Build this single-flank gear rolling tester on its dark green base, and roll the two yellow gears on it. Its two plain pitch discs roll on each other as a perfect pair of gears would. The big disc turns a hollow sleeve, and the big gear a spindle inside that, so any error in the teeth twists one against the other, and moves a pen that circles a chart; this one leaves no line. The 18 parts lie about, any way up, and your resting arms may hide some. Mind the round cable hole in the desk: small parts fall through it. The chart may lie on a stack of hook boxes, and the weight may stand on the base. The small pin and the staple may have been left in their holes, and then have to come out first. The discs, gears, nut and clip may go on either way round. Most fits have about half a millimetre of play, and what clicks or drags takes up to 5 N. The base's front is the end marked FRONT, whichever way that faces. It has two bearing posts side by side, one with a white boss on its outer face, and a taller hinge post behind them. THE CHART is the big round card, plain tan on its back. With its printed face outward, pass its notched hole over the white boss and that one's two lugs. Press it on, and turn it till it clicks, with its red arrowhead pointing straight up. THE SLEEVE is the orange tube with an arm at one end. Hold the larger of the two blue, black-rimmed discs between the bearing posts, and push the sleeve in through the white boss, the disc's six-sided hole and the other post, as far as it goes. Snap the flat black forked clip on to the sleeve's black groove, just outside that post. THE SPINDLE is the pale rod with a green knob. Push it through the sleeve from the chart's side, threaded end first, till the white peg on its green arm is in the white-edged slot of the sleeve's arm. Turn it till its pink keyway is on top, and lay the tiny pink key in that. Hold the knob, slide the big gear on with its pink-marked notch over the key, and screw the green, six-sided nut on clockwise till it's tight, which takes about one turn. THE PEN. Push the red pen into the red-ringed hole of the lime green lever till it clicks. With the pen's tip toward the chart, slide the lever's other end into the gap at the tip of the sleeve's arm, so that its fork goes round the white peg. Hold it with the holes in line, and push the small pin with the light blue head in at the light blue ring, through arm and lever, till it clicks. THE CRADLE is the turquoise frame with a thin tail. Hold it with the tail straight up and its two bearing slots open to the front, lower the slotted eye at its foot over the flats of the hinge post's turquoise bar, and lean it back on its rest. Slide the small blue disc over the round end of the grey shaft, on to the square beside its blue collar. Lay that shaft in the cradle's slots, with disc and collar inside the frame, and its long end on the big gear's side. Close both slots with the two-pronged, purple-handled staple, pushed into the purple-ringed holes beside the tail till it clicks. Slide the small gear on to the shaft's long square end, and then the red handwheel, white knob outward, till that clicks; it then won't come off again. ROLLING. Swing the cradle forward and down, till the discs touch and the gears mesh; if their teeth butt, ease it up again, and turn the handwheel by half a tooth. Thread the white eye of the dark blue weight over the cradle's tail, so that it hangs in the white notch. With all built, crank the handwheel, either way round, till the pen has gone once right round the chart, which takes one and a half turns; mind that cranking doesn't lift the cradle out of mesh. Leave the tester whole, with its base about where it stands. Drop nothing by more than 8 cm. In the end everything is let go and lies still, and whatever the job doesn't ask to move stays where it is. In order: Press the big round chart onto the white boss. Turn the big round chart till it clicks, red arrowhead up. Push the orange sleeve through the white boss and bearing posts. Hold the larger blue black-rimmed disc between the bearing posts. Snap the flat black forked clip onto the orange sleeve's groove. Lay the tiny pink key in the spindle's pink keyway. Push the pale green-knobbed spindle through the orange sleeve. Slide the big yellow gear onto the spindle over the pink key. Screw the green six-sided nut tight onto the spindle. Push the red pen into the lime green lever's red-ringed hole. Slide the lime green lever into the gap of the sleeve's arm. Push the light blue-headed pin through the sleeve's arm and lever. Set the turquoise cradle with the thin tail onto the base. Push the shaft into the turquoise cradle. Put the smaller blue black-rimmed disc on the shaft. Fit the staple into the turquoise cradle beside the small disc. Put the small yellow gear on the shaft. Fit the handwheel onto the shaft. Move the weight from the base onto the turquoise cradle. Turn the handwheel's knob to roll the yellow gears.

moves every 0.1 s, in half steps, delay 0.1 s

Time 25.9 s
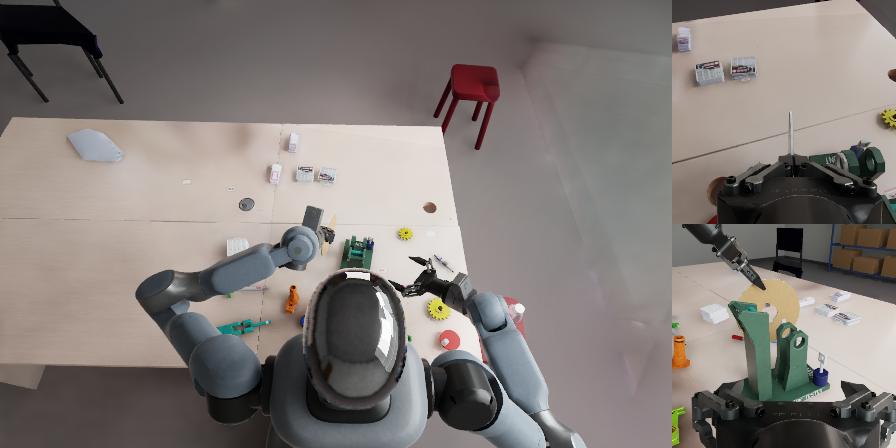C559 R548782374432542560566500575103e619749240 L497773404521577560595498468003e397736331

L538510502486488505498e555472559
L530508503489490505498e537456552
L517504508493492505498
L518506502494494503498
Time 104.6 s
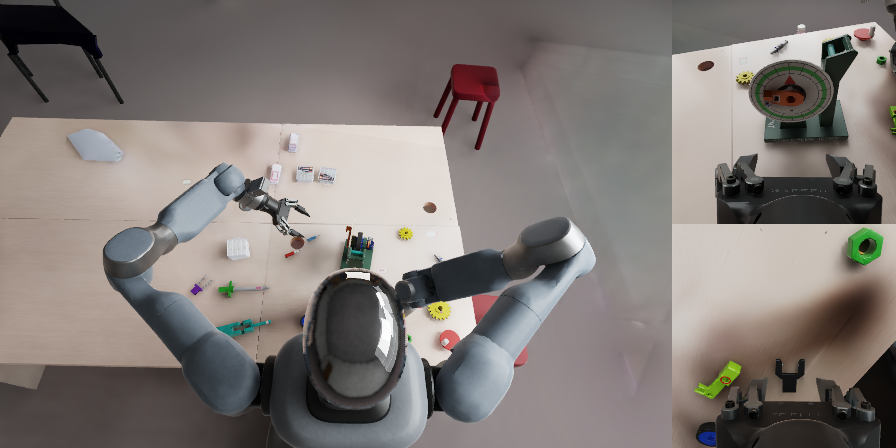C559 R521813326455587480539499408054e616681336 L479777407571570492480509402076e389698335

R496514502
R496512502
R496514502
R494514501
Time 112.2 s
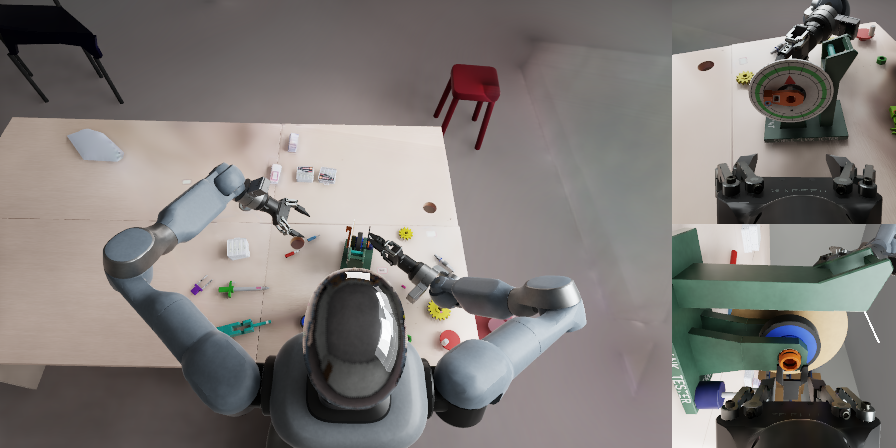C559 R529788405425498566500400497035e628718319 L479777407571570492480509402076e389698335

R495504486
R495504487
R497502492
R497502492
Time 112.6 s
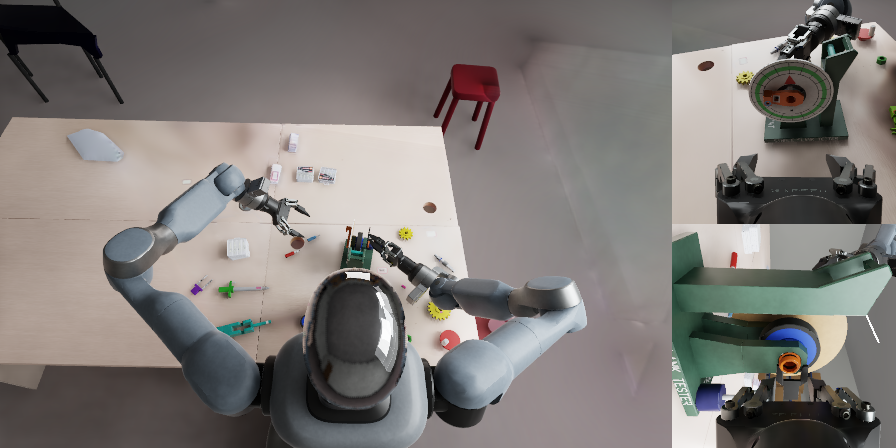C559 R529788404425498566500400497035e629719319 L479777407571570492480509402076e389698335

R497502492
R499502494
hold
hold
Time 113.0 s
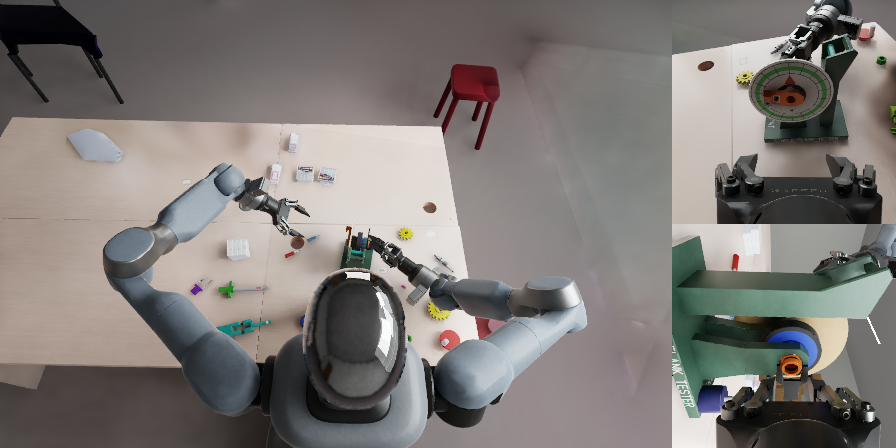C559 R529788403425498566500400497035e629719319 L479777407571570492480509402076e389698335

hold
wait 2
R498498496
R499498492
R497500490
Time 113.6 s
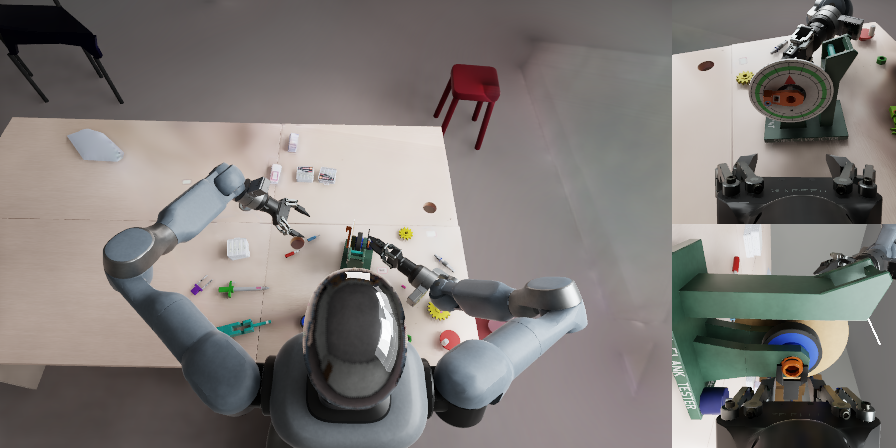C559 R528788403424499565500400498035e629719318 L479777407571570492480509402076e389698335

R497500490
R497500490
R497500490
R499500494
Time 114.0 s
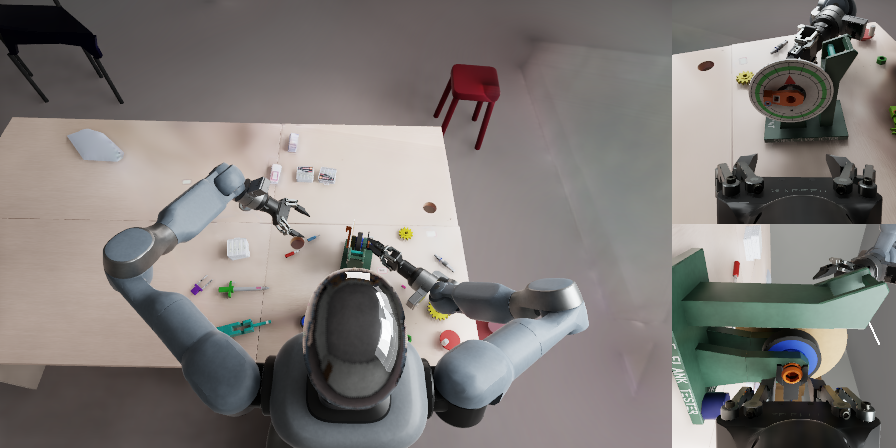C559 R528788400424498565500400498035e629719318 L479777407571570492480509402076e389698335

hold
hold
hold
R498500500500500500514 L475510488500498502460
R498500500500500500509 L450520475500496502460
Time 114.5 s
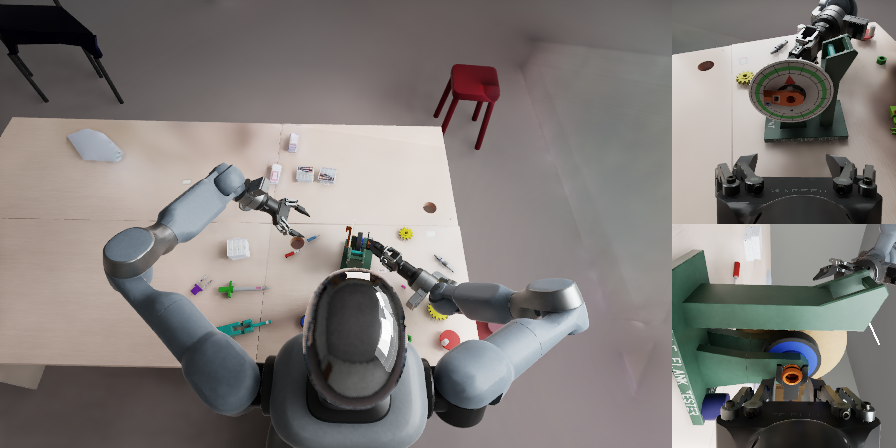C559 R528788400424498565500400497035e629719317 L478778407571570492480509402071e388698334

R500500500500500500507 L439526466498494502470
R502502502 L468516477498498500489
R517502490 L470516475498498500500
R532504475 L457522470498496500500
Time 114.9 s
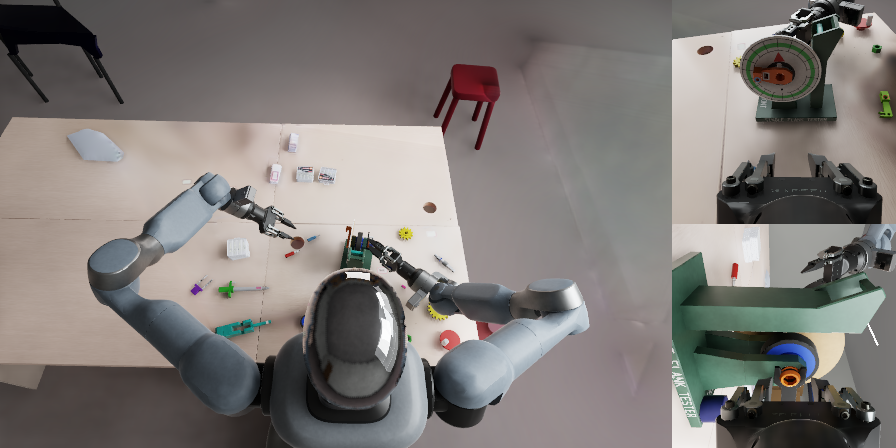C559 R528788399424498565501400497042e630718317 L468781403570571494484508402037e382699328

R543504472 L439528464498494502500
R530504485 L466518477e482516472
R524506496505498490483 L472514477498498500500e484516472
R528508501508494483483 L460518472498498498500
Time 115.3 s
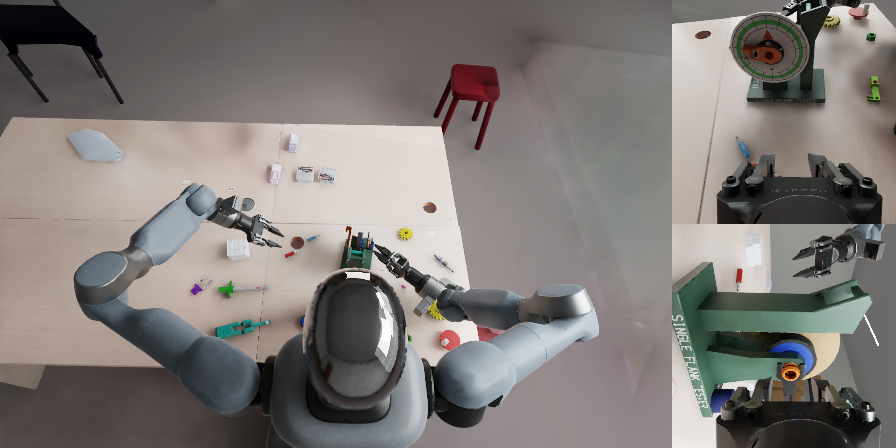C559 R533788394423498564500400497040e632716313 L459786398570571496487507401037e378700320

R539508508510496481488 L439526466498494500500
R529504511507500489500 L464518479
R521508516505498486500 L468516477498498502500
R520512520510494479500 L456520472498498502500
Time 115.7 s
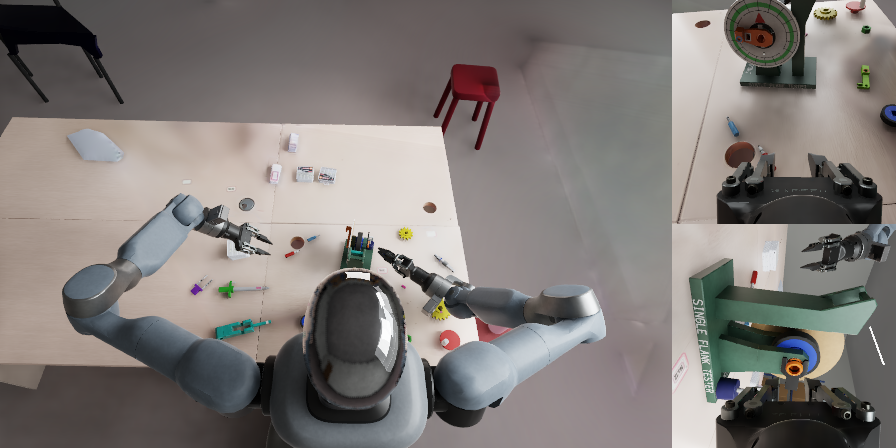C559 R536789393421502561491401492026e634714312 L449789393570571498491506401037e374701314

R526508526512494475500e505488494 L439526466496494502500
R522506520507498485500e505496490 L464518479
R520502520507498487500 L466516479
R520508518510494481500 L454520472500498500500
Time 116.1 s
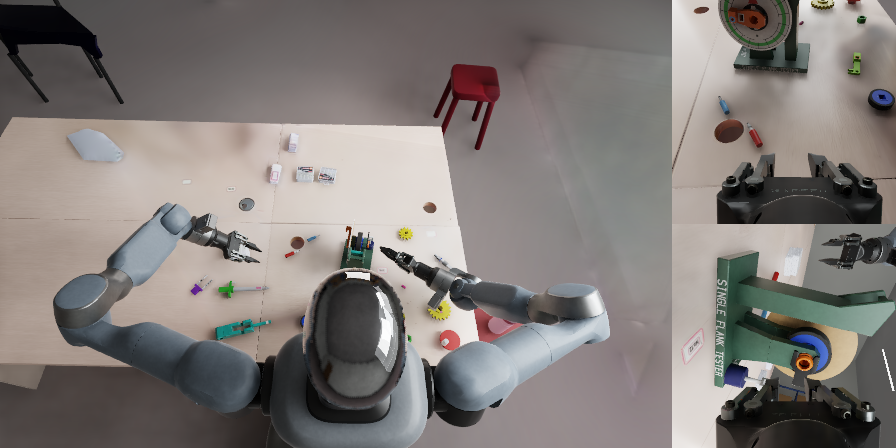C559 R538792395418510557478404485026e634711311 L440793388569572498493504400037e371701308

R526508523512494477500 L437528466498492502500e486512459
R520506518507498487500 L462518478e490510473
R519504514507498487500 L468514481498496500500
R521510510512494479500 L456518478
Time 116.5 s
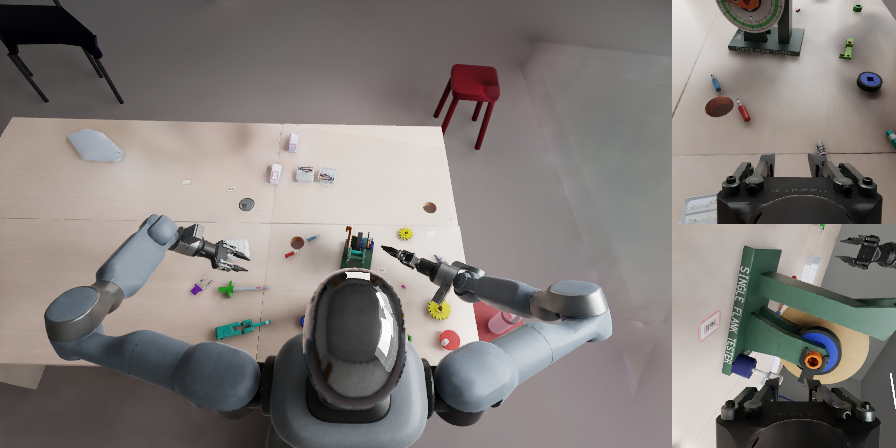C559 R540793397417517553468408478026e635709311 L430797382569573500496503400037e369703302

R525506514514494477500 L437526470498494502500
R521504514507498487500 L460518480498494502500
R521504510507498487500 L464516479498496500500
R524510506510496479500 L454522474498496500500
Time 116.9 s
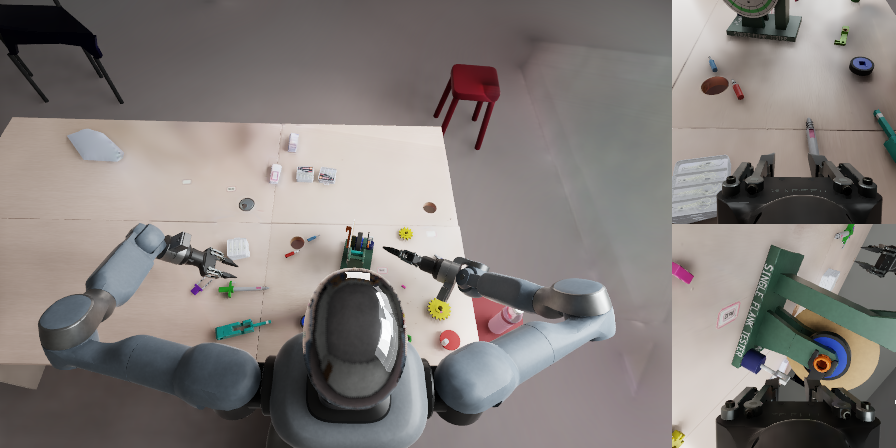C559 R542795397417523550458414470026e635707311 L421801378569573501499502400037e368702297

R525508508512494477500 L435528468496494502500
R515500507507496489500 L460518478
R516502505507498489500 L464516481500496502500
R522508500510496481500 L454520474500496500500
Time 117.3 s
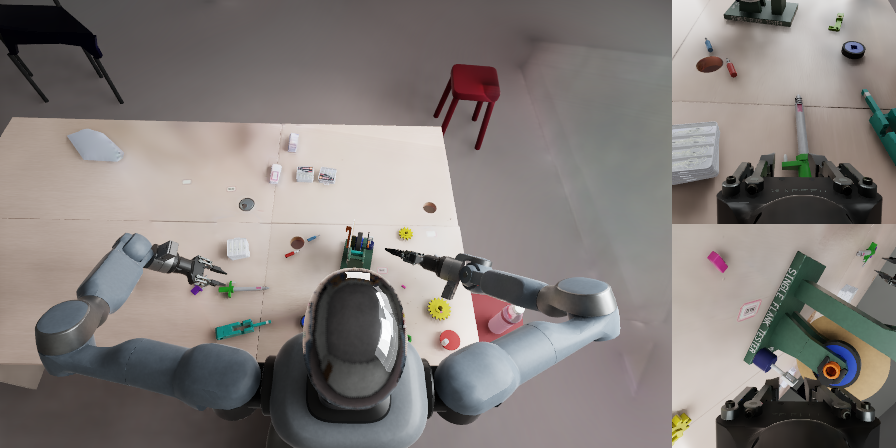C559 R545797397418531548449422463026e636704310 L412805373568573502502501400037e367702295

R522506498512494477500e510490479 L437528466496494502500
R514500503509496487500e507496485 L460518480498494502500
R516500497509494485500 L486506495
R525512486515490471500
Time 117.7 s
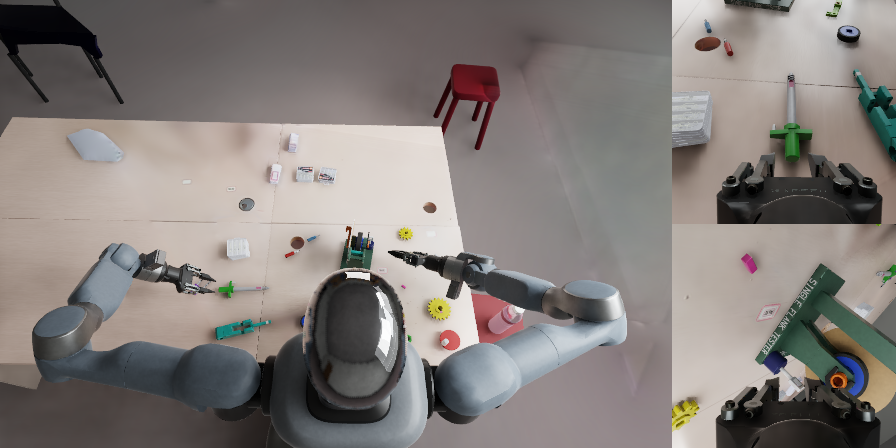C559 R548798395420539546442432455026e637702307 L402808368567574504506500400037e367702292

R530508483517490467500 L504500498
R524506476517490469500 L504500498
R525508468517488469500 L504500498
R526508462517488469500
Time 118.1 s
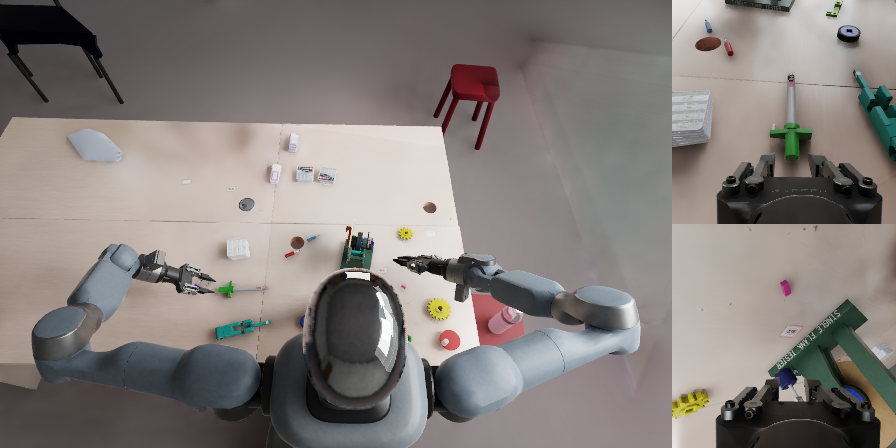C559 R553802390426552544433453443026e640698302 L402808368567574504506501400037e367702292

R526508458517488469500
R522508454517488469500
R520508456515490471500
R516504459512492477500
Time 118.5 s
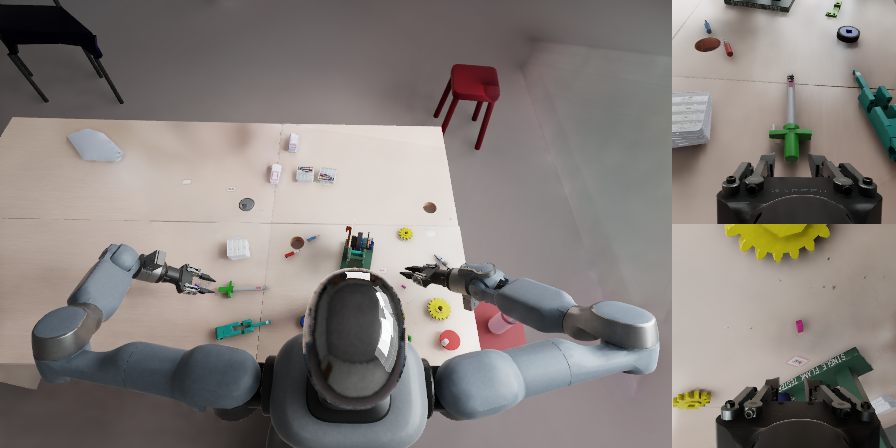C559 R558805380436563544431478431026e642696292 L403808368567574504506501400037e367702292

R513502467510494483500e509506451
R509500485505498490500
R507500489505498492500
R511500489507496491500
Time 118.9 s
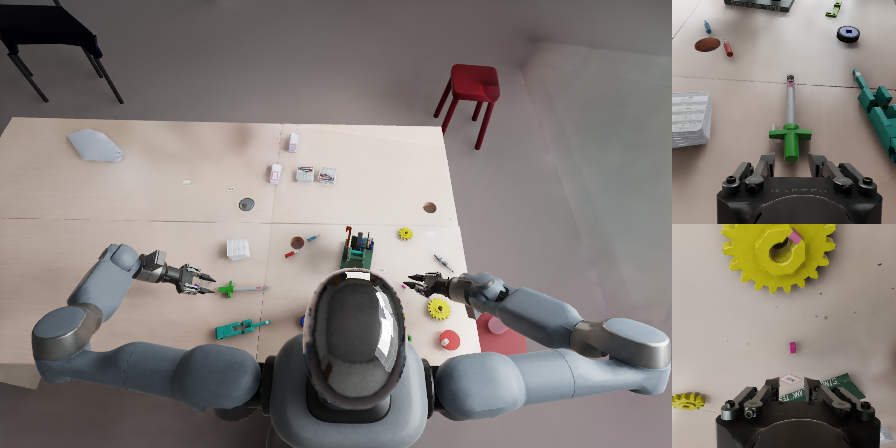C559 R560806373442568544432490427026e644696284 L403808368567574504506500400037e367702292

R511502487505498492500
R511502489505500492500
R509500493505500492500
R507500493503498494500
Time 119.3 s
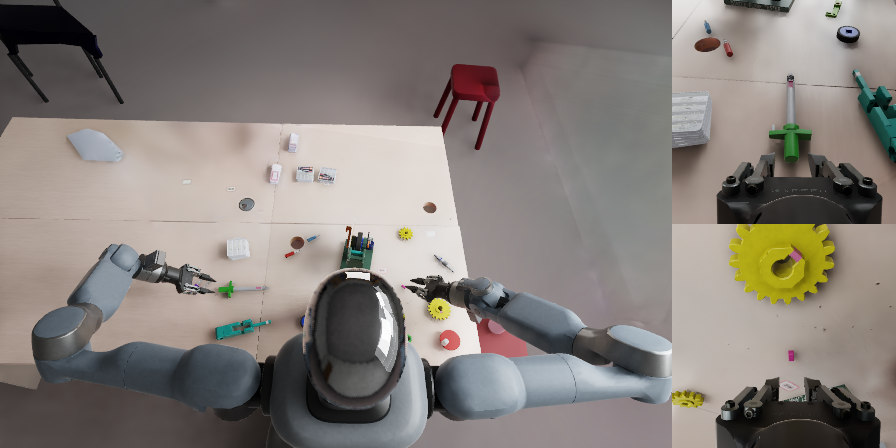C559 R562807370445570545434497425026e644696280 L403808368567574504506500400037e367702292

R507500495502498496500
R509502495502500496500
R509502495503500494500
R508500499
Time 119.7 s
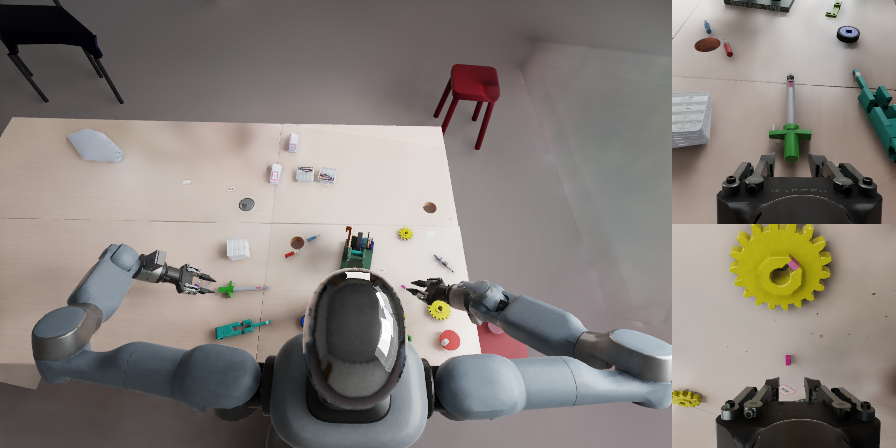C559 R562807368447572545435500424026e644696278 L403808368567574504506500400037e367702292

R506498503
R506498505
R506498505
R506498505
R504500502
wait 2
R499516508500498500500 L512512501
R495530512 L522522502498502500500
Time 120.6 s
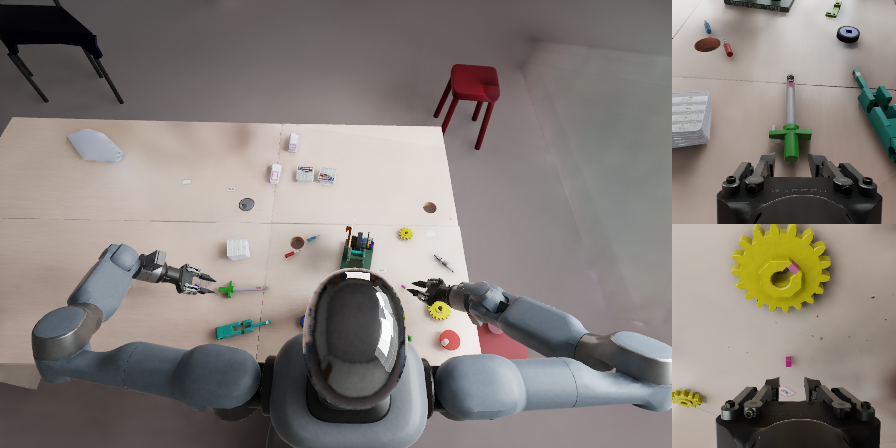C559 R563808368448572546436502424026e644696278 L403809368567574505506501400037e367702292

R497534510498496498500 L526524498
R495528506 L518518500
R493520507 L510514497
R493518505 L510512499
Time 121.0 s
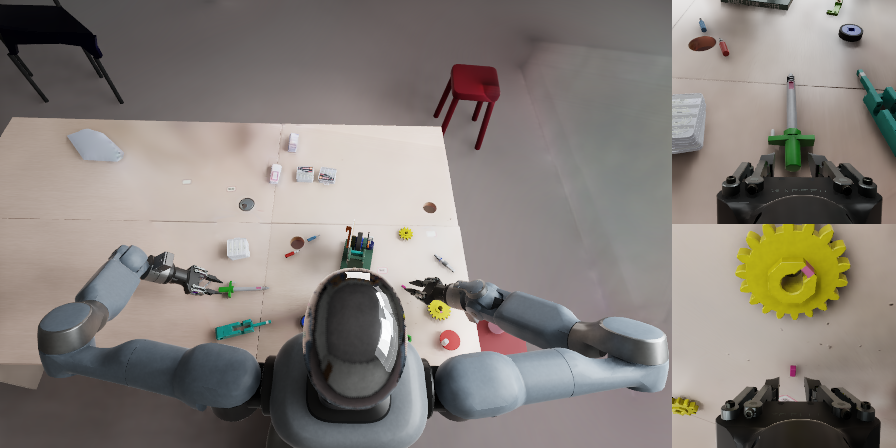C559 R561813371447572545437502422026e644697286 L407813369568573503505500400037e367703295

R496514504 L510510501
R496512504 L508510499
R494510503 L506510499
R494512503 L508510499
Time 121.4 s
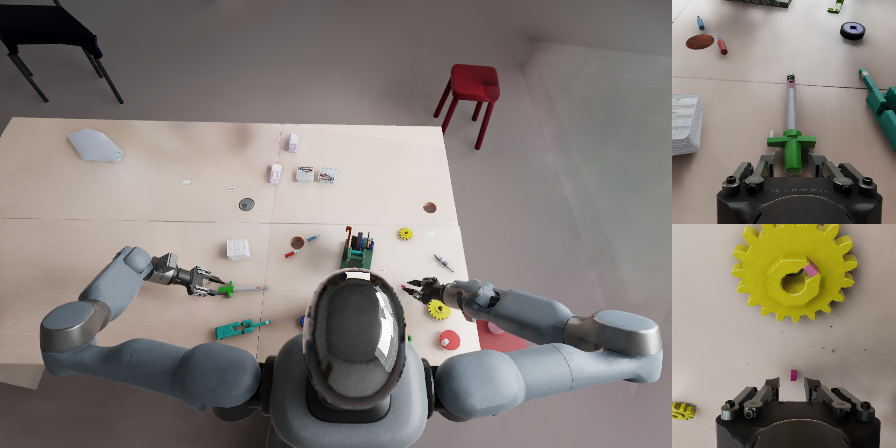C559 R560815372447572545437502422026e643697290 L409815369568573503505500400037e368704295

R494512503 L508508499
R496508502 L504506498
R498504500500500500474 L500502500498500502464
R500502500500500500474 L500502500500500502463
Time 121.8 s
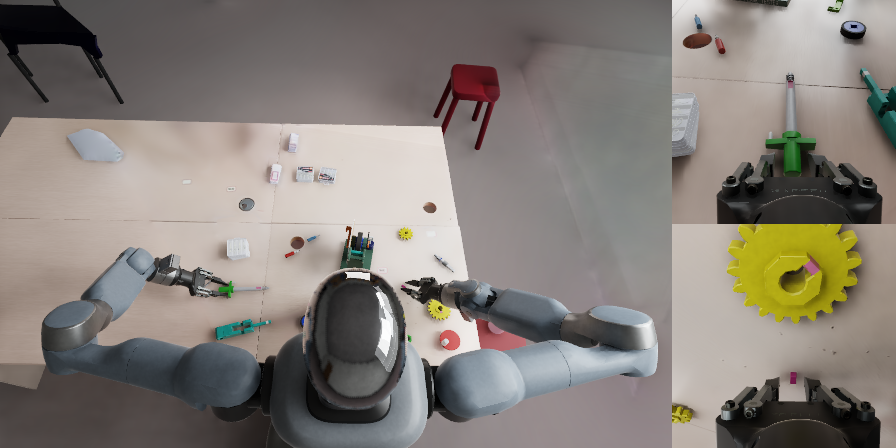C559 R559816372447572545437502422022e642698292 L410816368568574503505499400031e368704296

R498502498500500502484 L500500500500500500475
L500500500500500500483
L498500502500500500483
L498500502500500500483
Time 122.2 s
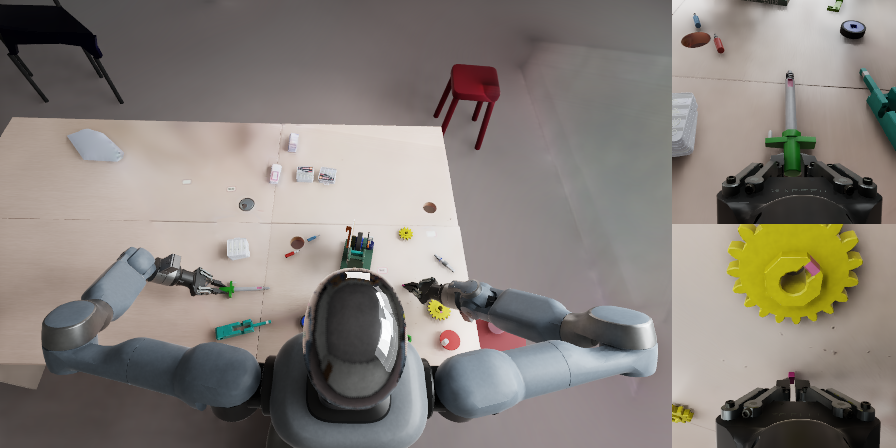C559 R559816373447572545437502422006e642698292 L411816368568574503505499400018e368704296

hold
hold
hold
hold
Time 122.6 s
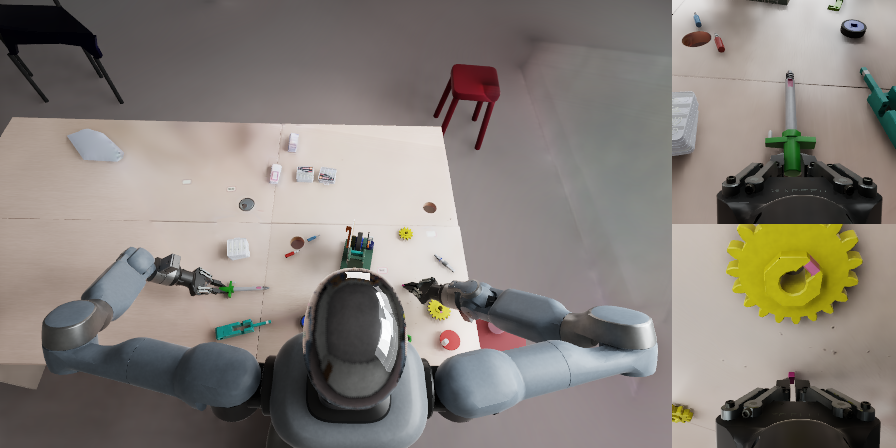C559 R559816373447572545437502422006e643698292 L410816368567574503505499400018e368704296

R498470502500498500496 L504470502
R496438504 L508440505
R477428526502490500496 L530442523504504498490
R456436540504482502496 L553462533506506499490
R456444546504480502496 L561474532504508498490
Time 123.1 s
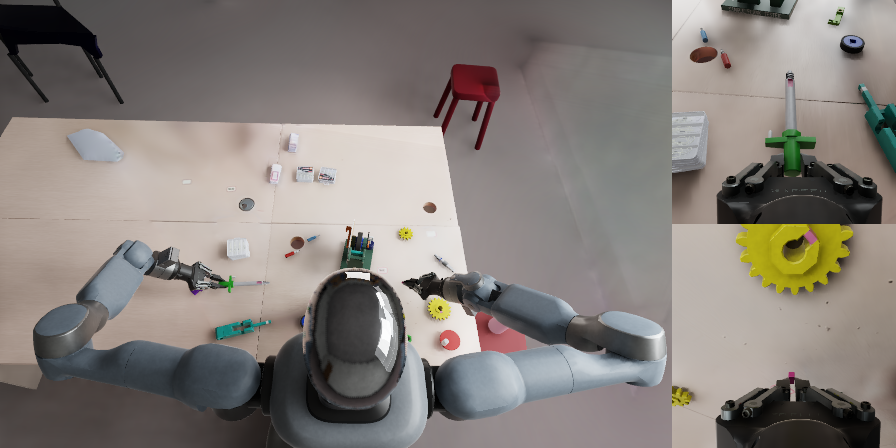C559 R556808373445573540441500419006e643696289 L413808371567574503504500400018e367702294

R462450547504480500496 L561476534504508498490
R461452551504480500496 L561480538504506498490
R459454550502480500496 L563482538504506498490
R477470536502488500496e491504527 L538488522504504498490
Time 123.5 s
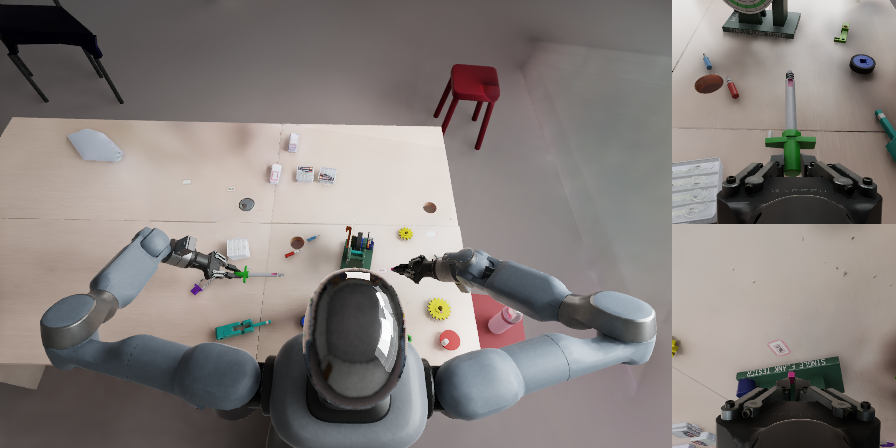C559 R547799381438572531455500411006e641694298 L425804378568573501500502400018e368703299

R476468538504488500496e491506527 L538488524504506498490e505514514
R466466537502482500496 L547486531504506498490e510518523
R457454550504480500496 L563482538504506498490
R474466538504488500496 L538490522
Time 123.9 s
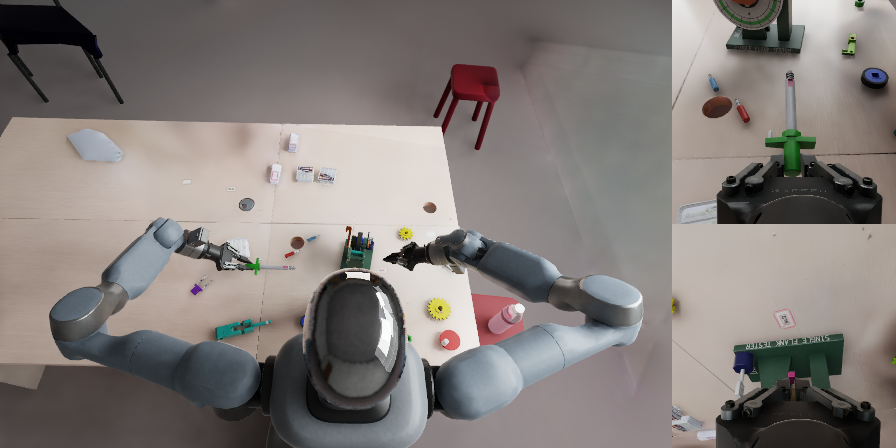C559 R541794386435572525464499407006e638694306 L433801383569572501496505400018e370705303

R477470536502488500496 L536488523502504498490
R464464539500482502496 L547486533504504498490
R455450552504480502496 L561480540506506499490
R476466540504490500496 L538486524502504498490
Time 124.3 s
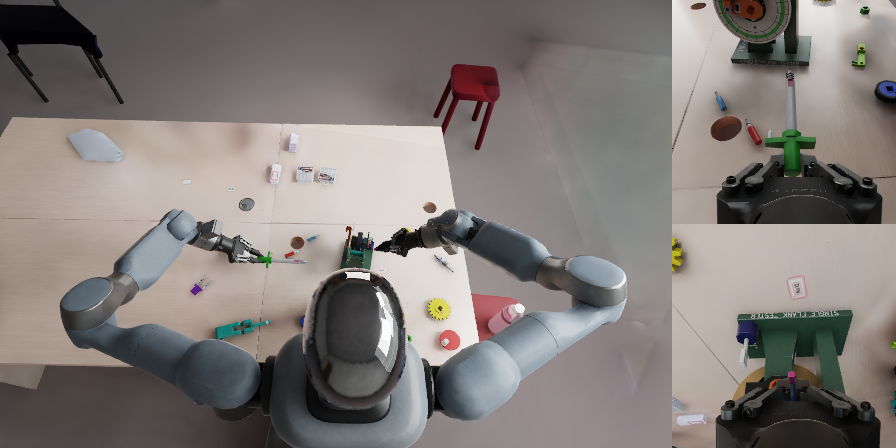C559 R534787392432571516476499403006e633692316 L443799388569572500493506400018e372706309

R494486520 L536488523502504498490
R501496506 L547486534504506498490
R502496504 L562480542506508499490
R502496502 L560480542504506498490e525522538
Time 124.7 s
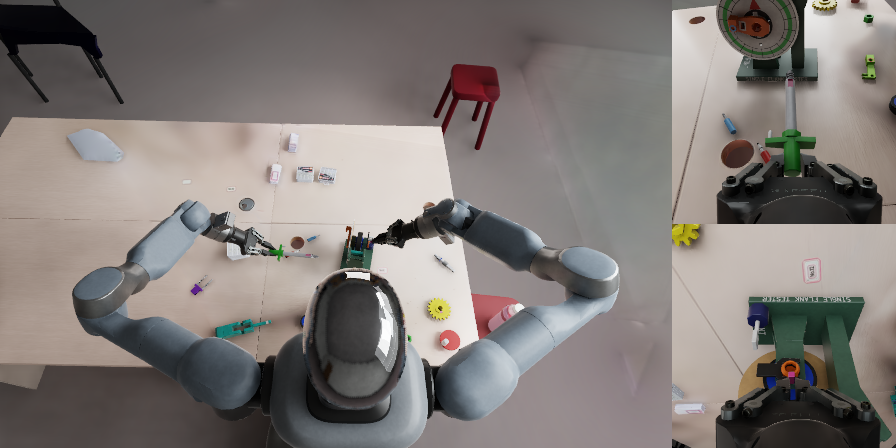C559 R531783397431571514480500402006e630691321 L454796395570571498488509401018e376708317

R500496502 L554482541504504498490e525524536
L553486537504504498490
L532492521
L524492520502502500490
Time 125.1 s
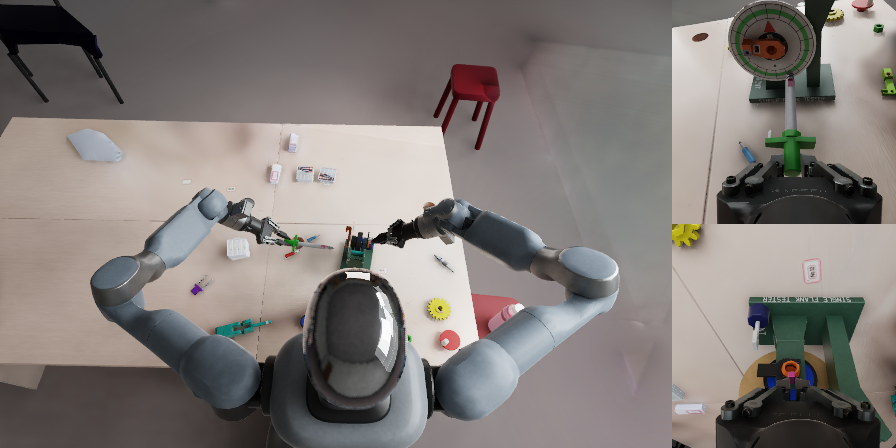C559 R531783397431571514480500402006e630691321 L466793401571570497484511402018e381711324

L524490522502502498490
L530490521502504498490
L521492516
L515492515502500500490
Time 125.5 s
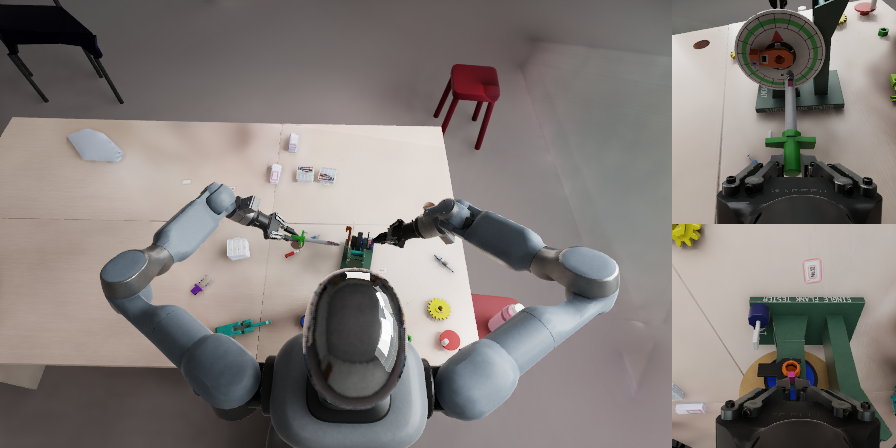C559 R531783397431571514480500402006e630690321 L471792405571570496482512402018e384712329

L513492513
L511494511502502500490
L509494509
L509494509
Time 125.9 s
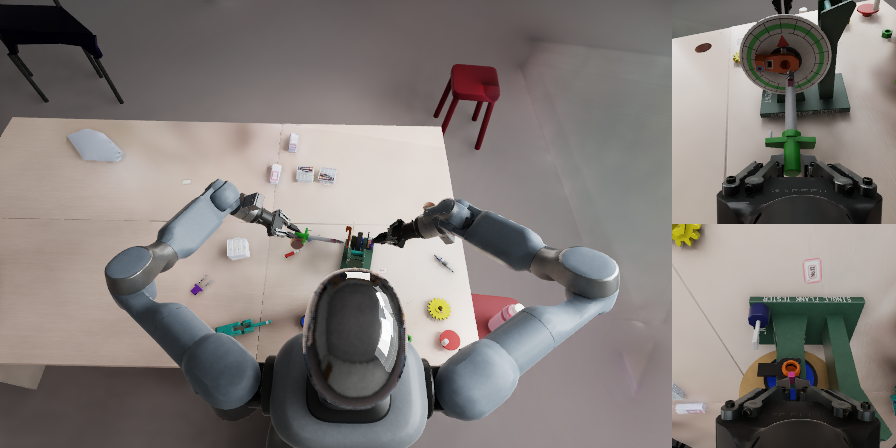C559 R531783397431571514480500402006e630690320 L473791407571570496481513403018e386712330

L509496509
L509496509502500498490
L503496506
L502496504
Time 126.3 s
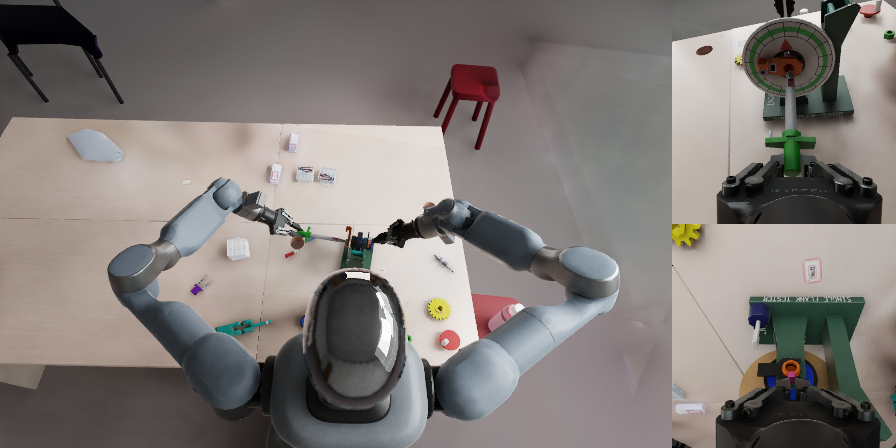C559 R531783397431571514480500402006e630690320 L475791408571570496481514403018e387712332

hold
hold
L510498501
L520496500
L529496495500502502490
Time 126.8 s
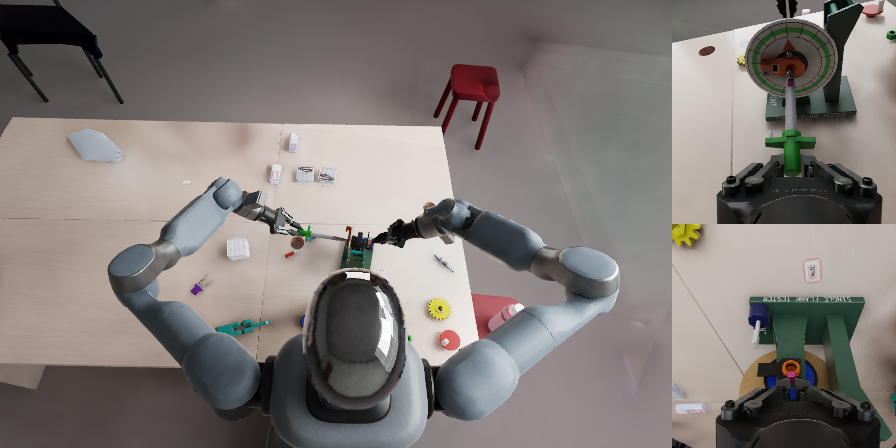C559 R531783397431571514480500402006e630690320 L476790409571570496481514403018e387712332

L529496495
L518496498
L512500497
L512498497
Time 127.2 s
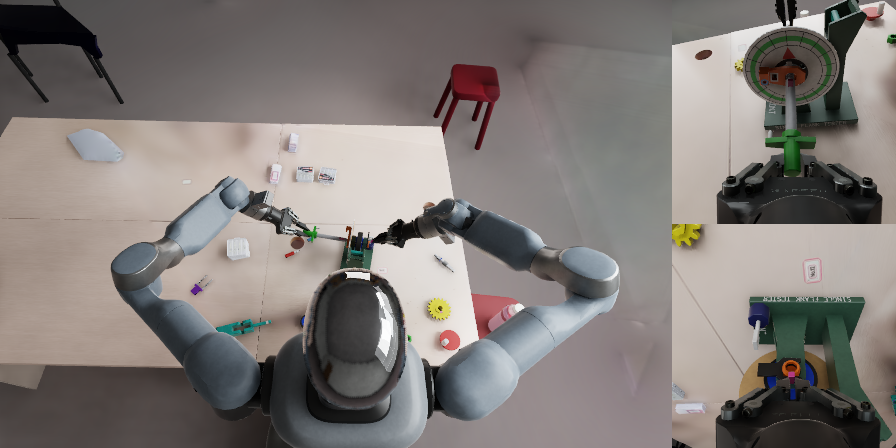C559 R531783397431571514480500402006e630690320 L480790408571570496480514403018e388712333

L514498497
L510498499
L508498499
L508500499
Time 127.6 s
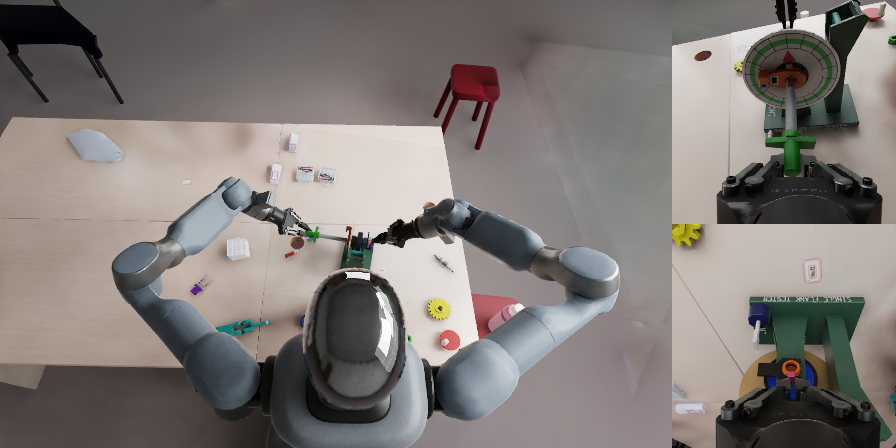C559 R531783397431571514480500402006e630690320 L482790407571570496480514403018e389712334

L510498499
L510498499
L508500499
L508498499
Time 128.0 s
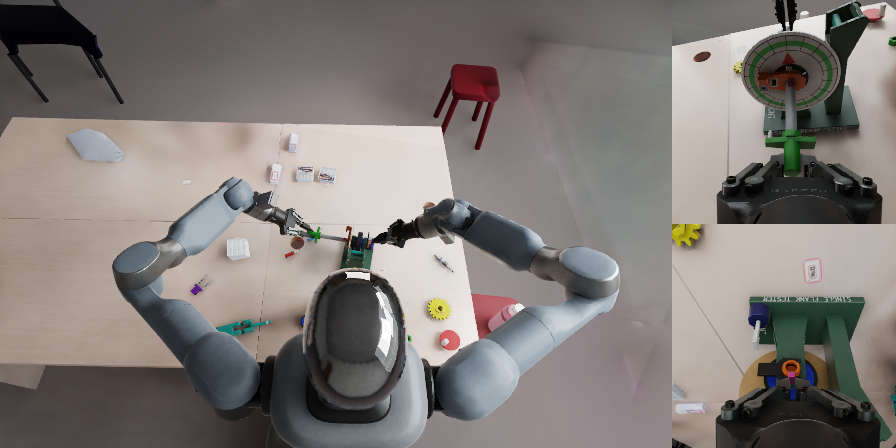C559 R531783397431571514480500402006e630690320 L484790407571570495480514403018e389712334

L506498499
hold
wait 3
L518500498498500502490
L535500493
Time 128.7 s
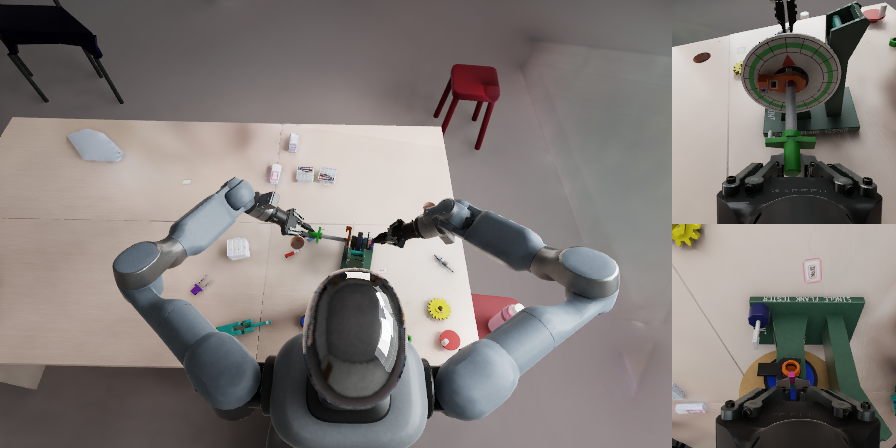C559 R531783397431571514480500402006e630690320 L485790407571571495481513403018e389712334

L545498490
L545498490
L547498490
L547498490
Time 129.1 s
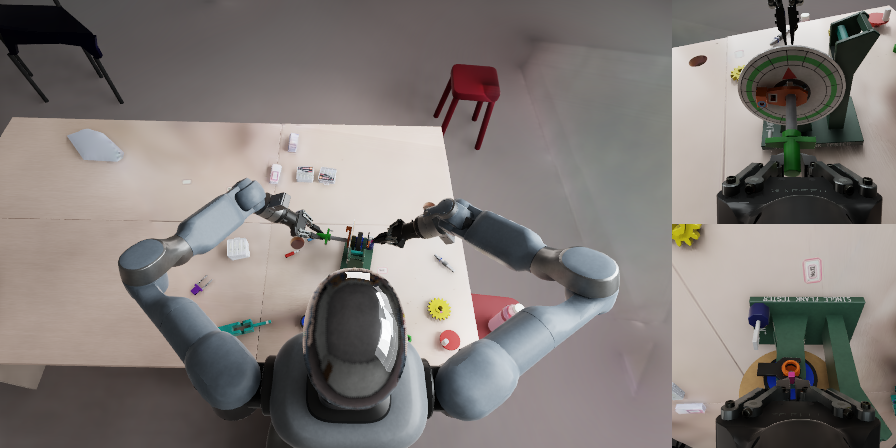C559 R531783397431571514480500402006e630690320 L492790405570571495481512403018e391712336

L543498492e510518505
L537498491e510520503
L531498493
L518498496
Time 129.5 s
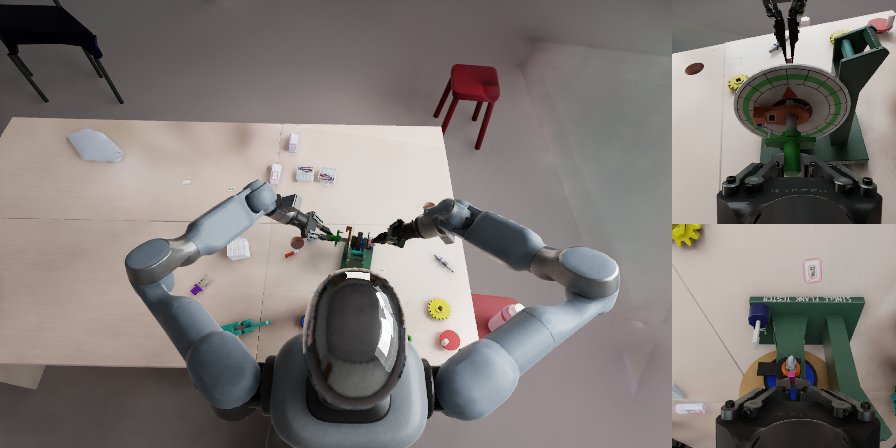C559 R531783397431571514480500402006e630690320 L500790404570571495480512403018e394715338

L516498497
L516498497
L518498498
L516498497
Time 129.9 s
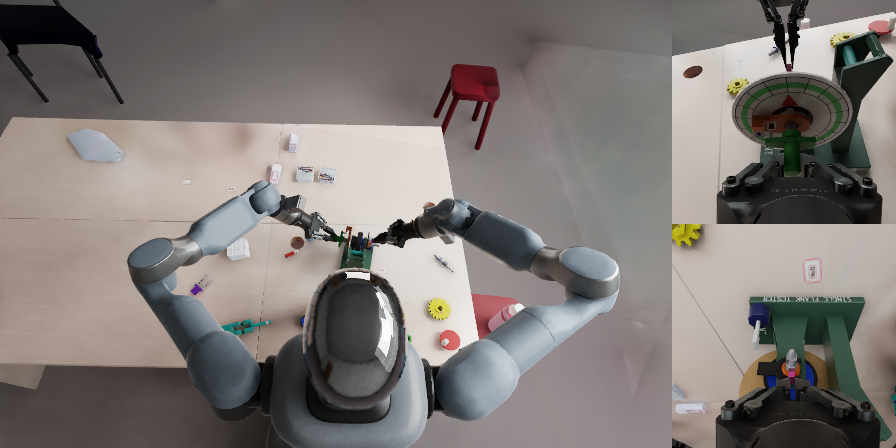C559 R531783397431571514480500402006e630690320 L503790403570571495480512403018e395715339

L512498499
L512498499
L514498497
L514498497
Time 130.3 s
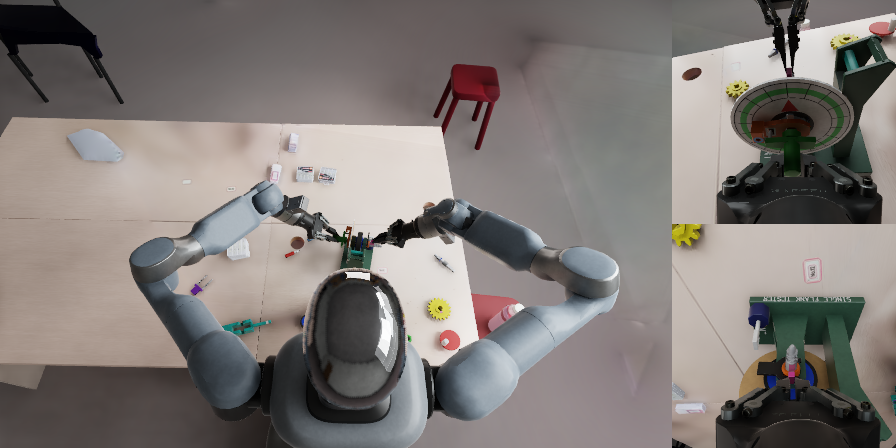C559 R531783397431571514480500402006e630690320 L505790403570571495480512403018e395715339

L508498499
L504498500
L504498500
L506498501
L504498500
L504498500
L504498500
L504498500
L504498500
L504498500
L504498500
L504498500
L504498500
R500504500506500497496 L504498500
R500508498513500491496 L504498500
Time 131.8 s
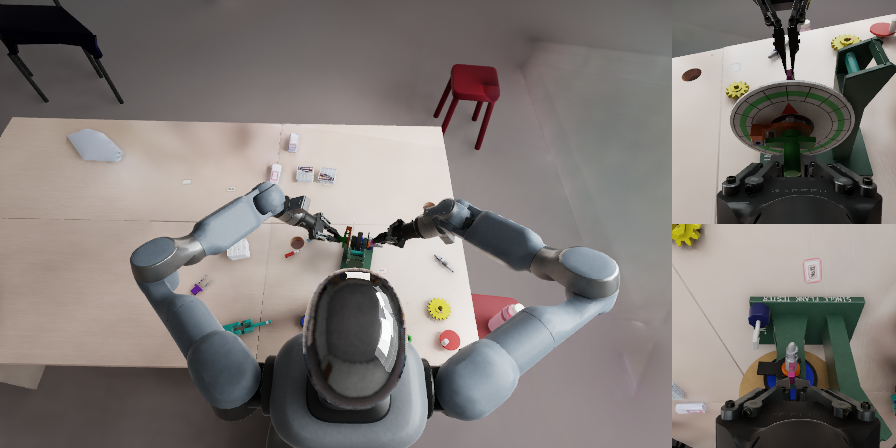C559 R531783398431571515480501402006e630690320 L506790403570571495480512403018e396716340

R499510492515500491496 L504498500
R499512488513500491496 L504498500
R499512490507500495496 L504498500
R497508494 L504498500
